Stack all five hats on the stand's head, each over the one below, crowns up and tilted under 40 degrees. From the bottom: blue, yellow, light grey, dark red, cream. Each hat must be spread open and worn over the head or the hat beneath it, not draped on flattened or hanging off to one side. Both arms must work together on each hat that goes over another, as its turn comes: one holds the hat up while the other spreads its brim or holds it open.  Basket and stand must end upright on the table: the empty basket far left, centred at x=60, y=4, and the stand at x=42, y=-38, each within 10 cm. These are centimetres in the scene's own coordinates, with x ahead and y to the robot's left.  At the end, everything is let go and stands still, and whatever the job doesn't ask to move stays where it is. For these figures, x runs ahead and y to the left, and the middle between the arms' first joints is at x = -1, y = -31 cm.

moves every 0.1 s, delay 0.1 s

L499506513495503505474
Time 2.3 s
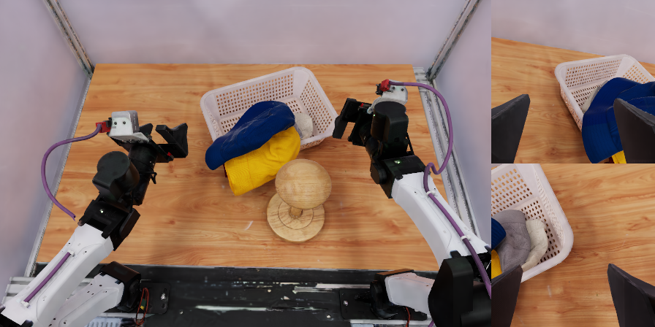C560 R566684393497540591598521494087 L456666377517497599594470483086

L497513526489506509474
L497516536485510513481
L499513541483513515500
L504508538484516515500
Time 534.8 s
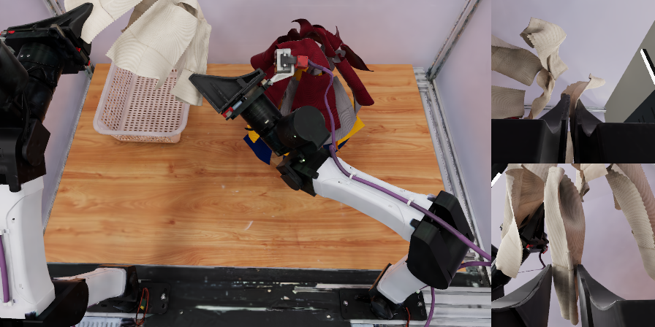C560 R481612367432451554498575567026 L442588376506496600488401497005

R528478509510505480490 L517492510508505484496
R531480511510506478490 L520493510509506484496
R526486510508505481490 L516497510507504487496
R532486509509506480490 L522498511507505486496
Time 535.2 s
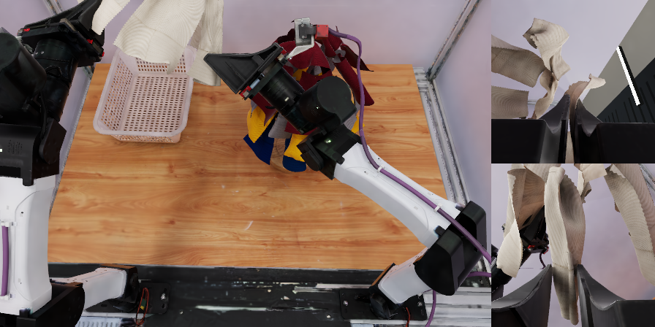C560 R489603371426457551513565574026 L448586381509487599472405490005

R537489510509506480490 L526498510508505486496
R533492509508505482490 L524502510507505488496
R537493508508505482490 L529505512507505487496
R540495510508506483490 L532505512508505487496
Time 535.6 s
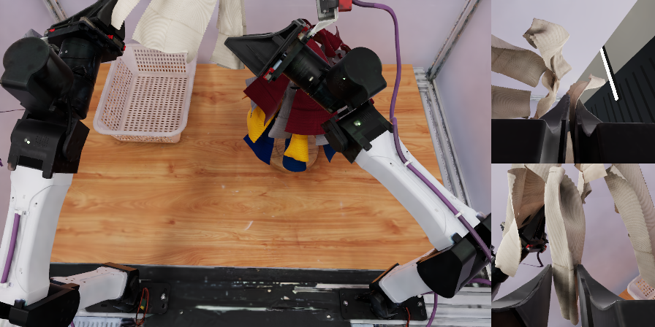C560 R496599373422462551523558578026 L453586383510481598462409486005

R537496509508506484490 L530506512507505489496
R541495509508506484490 L535508515507506488496
R543494509509506483490 L537508515508506488496
R537495507508505485490 L532507512507505489496
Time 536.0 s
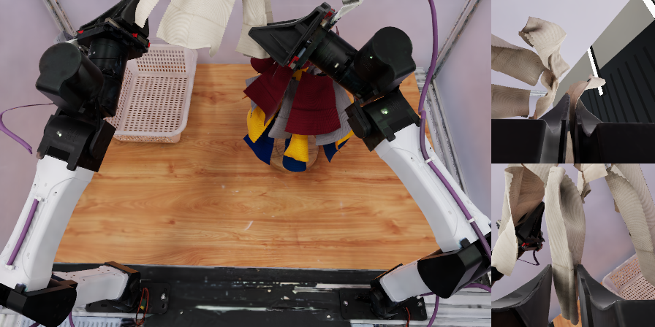C560 R508597378420470551534547581026 L463588387511473596451415482005

R539497506508505485490 L535511513507505489496
R540501507508505485490 L536513512507504489496
R533503506506504487490 L529512509505503491496
R536506504506504488490 L533516509504503492496
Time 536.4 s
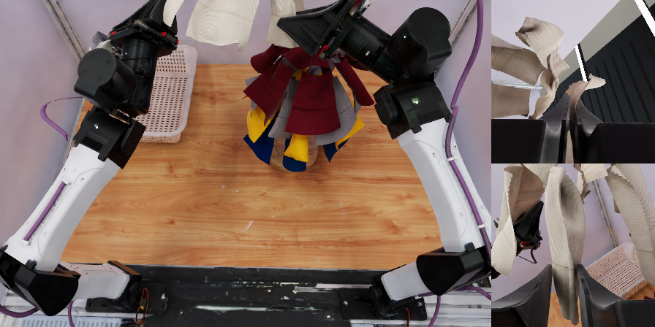C560 R520595380419475553543536583026 L474590391513466593442421479005

R538508503506503488490 L534518506504503492496
R532509501505502490490 L528516504504502493496
R535509498505502490490 L535520505503503494496
R537508495505502491490 L537520503503503494496
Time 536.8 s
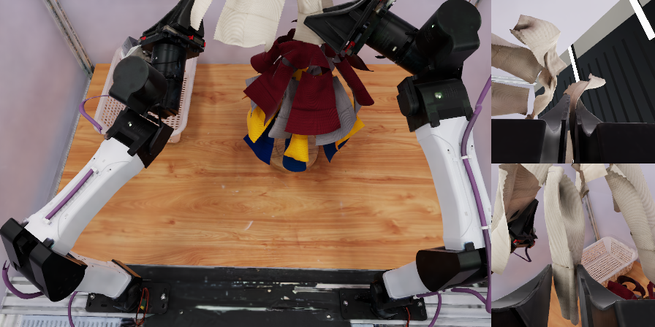C560 R528597383418479554547530583026 L482594393512463592437425478005

R532507494504502492490 L531516500503503495496
R533510494504502492490 L533519501503503496496
R530512497503502492490 L530521503502502497496
R531514499503502492490 L530522504502501497496
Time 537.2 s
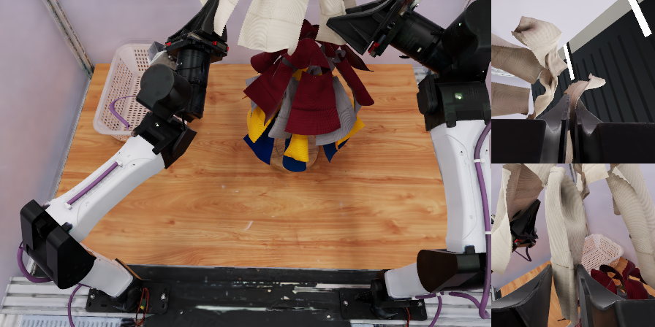C560 R538597382418481554550523584026 L491597393513460591433429478005

R522512498502501494490 L523520503
R518511498502501495490 L518517502501500498496
R516509497503501495490 L515514500
R516508497503501495490 L516513500501501499496
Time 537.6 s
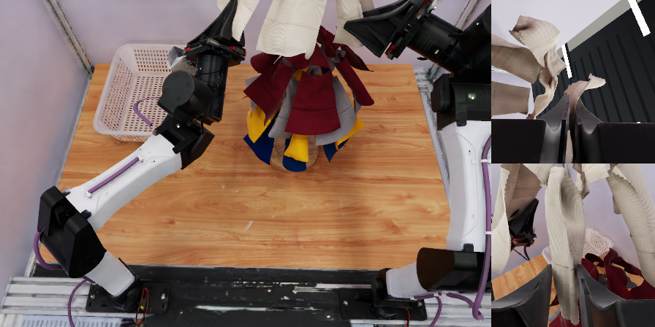C560 R545600383418484555552519583026 L498600394512458590430432478005

R515509496502501495490 L516514501
R513508497502501496490 L514513501501501500496
R513508497502501496490 L513512501
R512507497502501496490 L513511501501500499496
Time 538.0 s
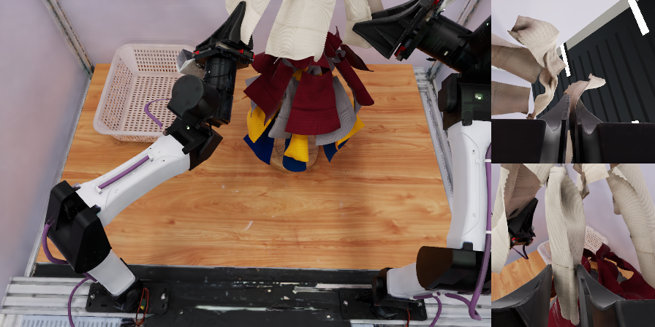C560 R549601383418485555553516583026 L501602395513457590429433478005

R512507497502501496490 L513511501
R511506497502502497490 L511510501
R508506497501502497490 L508507501
R506505498 L505505500
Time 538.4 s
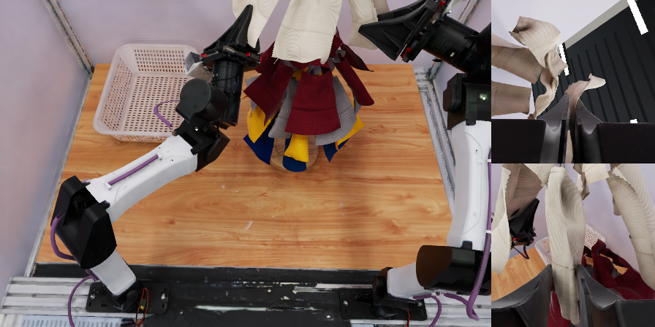C560 R551601383417486555553514584026 L504604395512457589428434478005

R505504497 L504504500
R505504497 L504504500
R505504497 L504504500
R504504497 L503504500
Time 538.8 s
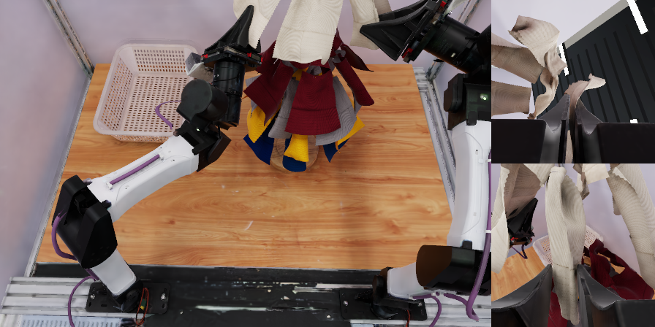C560 R552602383418487555554512583026 L504604394512456589428434478005

R502504497 L502504501
R501503499 L501504502
R500503500 L499503502
R499503501 L498503503
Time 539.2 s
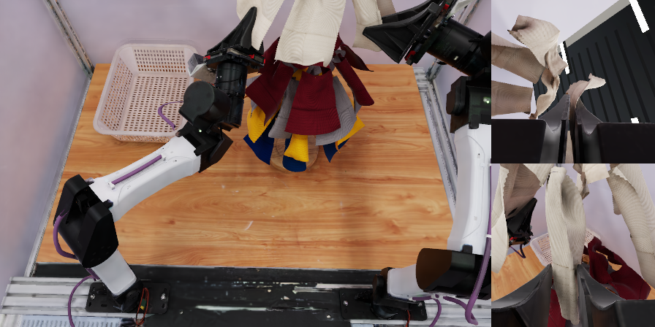C560 R552602382418487556555512583026 L506605394513456589428434478005

R499502501 L498502502
R499502500 L498502502
L498502502
L498501502
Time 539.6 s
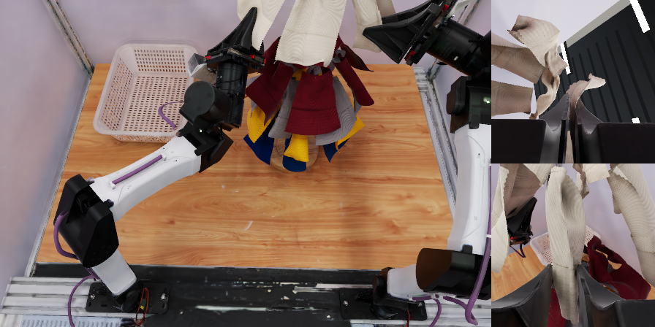C560 R552602382418487556555512583026 L506605394513456589428434478005

L498501501
L498501501
L499502501
hold
R501513503 L501514503
R503526506 L502527506499500501496
R503536508 L502537508
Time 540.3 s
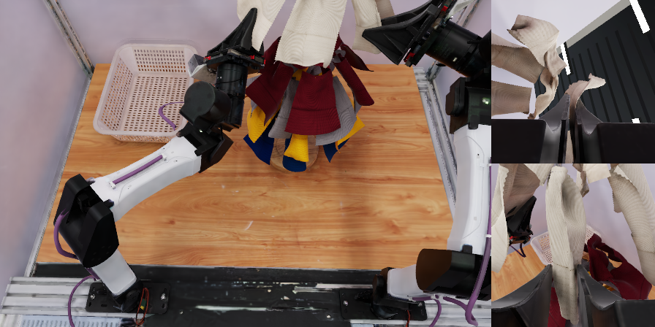C560 R553606383418489557555515582026 L506608395513457589429433478005

R503535509503499500490 L502539508499501501496
R503528506505499500490 L500532504
R502521502507499499490 L498525500
R501514497508499499490 L498519497502502498496
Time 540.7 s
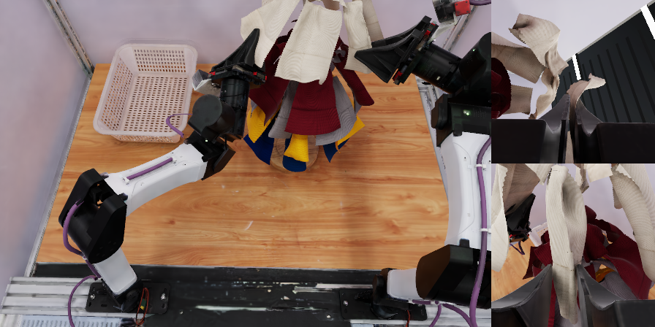C560 R553620386419490557555519581026 L507621398513461591432430480005

R500511495508499499490 L498517496502502498496
R500509495507499499490 L498515496502502499496
R501508496506499499490 L498514497
R501502497506499499490 L498508498
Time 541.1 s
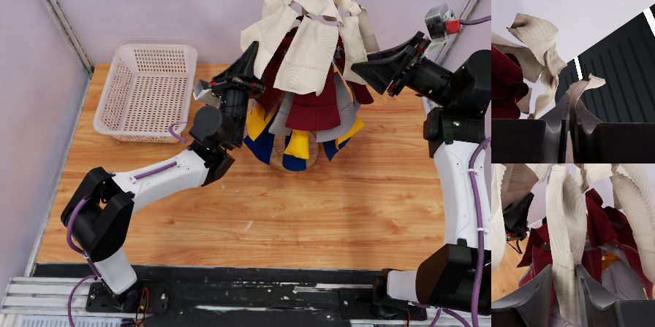C560 R553628386418489557555517582025 L506628397514461591432430480005

R501501497505499500490 L499508498501502499496
R501501498505499500490 L499507499
R501503498504499500490 L499509499500502500496
R501500498504499500490 L500507500
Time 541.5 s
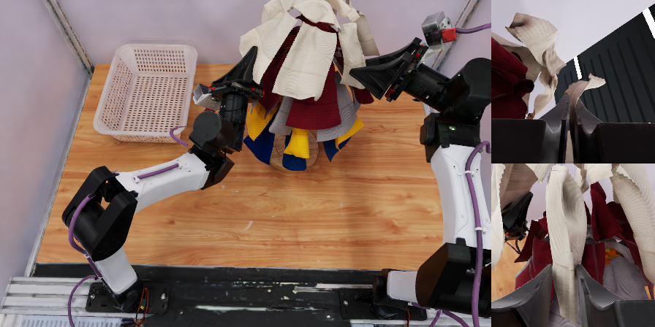C560 R553630386418488556555515582025 L506630396514460591431430480005

R501500498503499500490 L500508500
R501501497 L500508500500502501496
R501503497 L500511500
R501503498 L500511501
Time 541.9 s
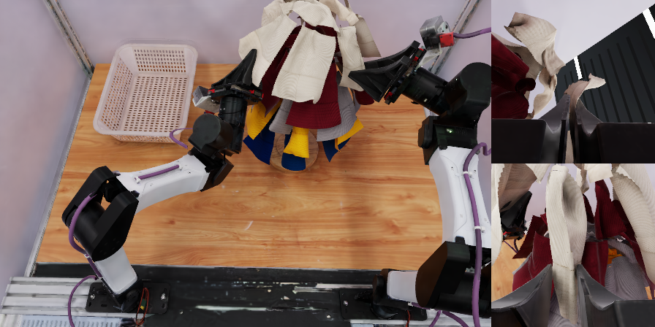C560 R553632385418488556555514583025 L505632396514461591432430480005

R501500498 L500508501
R501498498 L501506502
R501498498 L501506502
R501498498 L502506502
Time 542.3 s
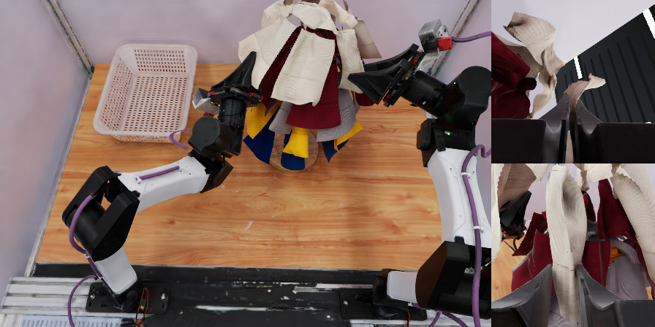C560 R553633385418488556555513583025 L505632396514460591431430480005

R501497498 L502506502
R501497498 L501506502
R501497499 L501506502
R501497499 L501505502
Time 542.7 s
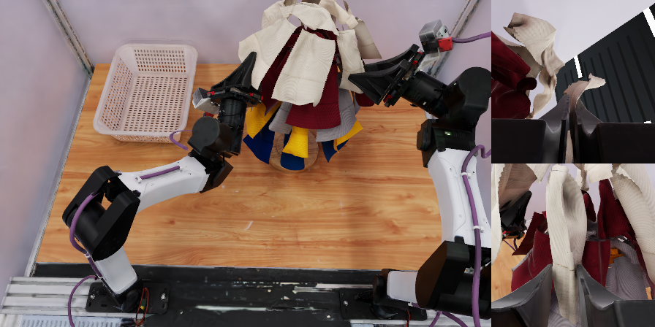C560 R553633385418488556554513583025 L505632396515460590431430480005

R501497500 L502505502
R500498500 L502504502
L501504502
L501504502
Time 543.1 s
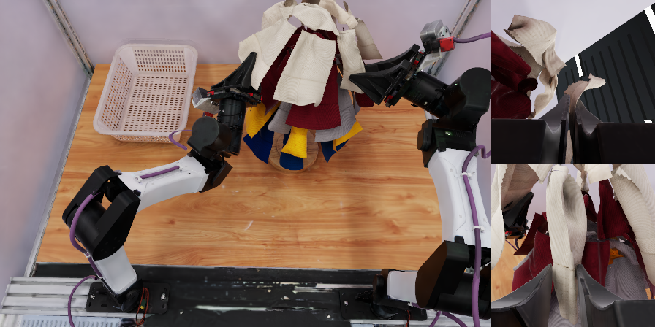C560 R553632385418487555554512583025 L505633396515459590432430480005

L501503502
L501503501
L501503501
L501503501
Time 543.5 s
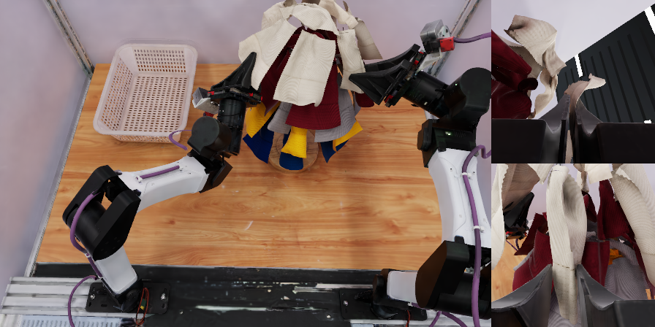C560 R553632385418487555554512583025 L505633396515460590431430480005

L501503501
L501502501
hold
hold
hold
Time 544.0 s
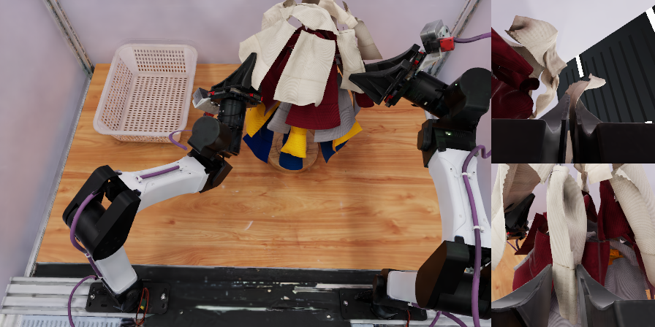C560 R553632385418487555554512583025 L505633396516460590432430481005

hold
L500500500499500500526
L500500500499500500526
L500500500500499500523
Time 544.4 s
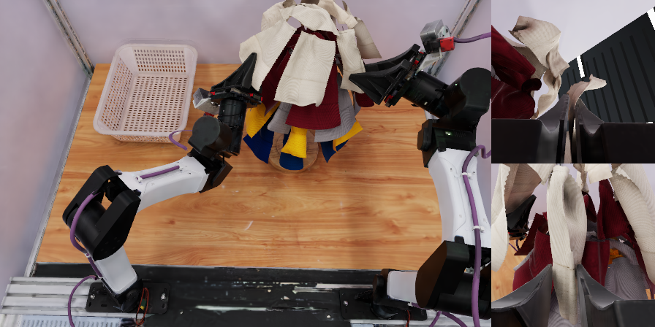C560 R553632385418487555554513583025 L506634396516462591432429482017

L498494498
L497491497503499498500
L496490496503499498500
L496489496503499497500
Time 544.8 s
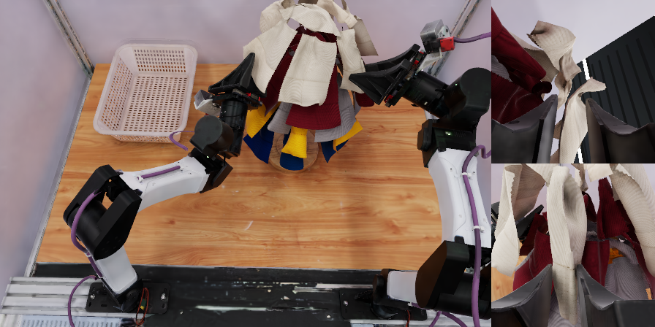C560 R553632385418487555554513583025 L506636397517464592433427484030

L496490496503499498500
L496491497
L497493498
L498495498
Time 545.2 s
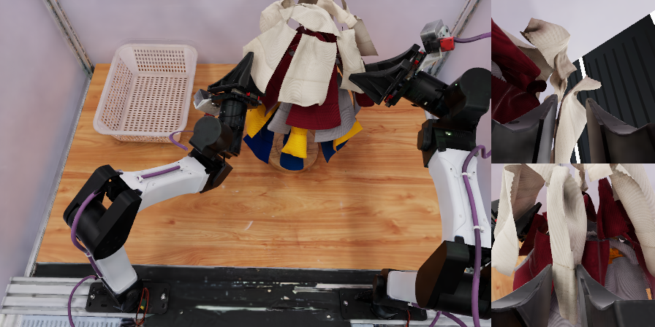C560 R553632385418487555554513583025 L506635397516462591432429482030

L498496499
L499496499
L499496499
L499496499
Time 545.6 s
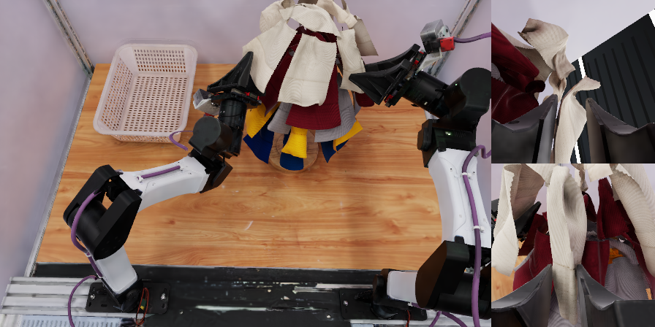C560 R553632385418487555554513583025 L506634397515461591432429481030

L499496499
L500496499
L499497499
L499497499
L499497499
L500497499
L500497499
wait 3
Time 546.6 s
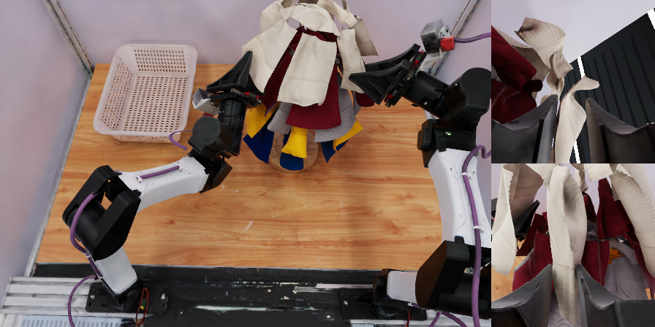C560 R553632385418487555554513583025 L505634396515461591432429481030

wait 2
R500501500502500498490 L498504499
R500502500503500497490 L496508497
R500504500505500496490 L493514495
R500505499506500495490 L491519493
R500506499507500494490 L490524493
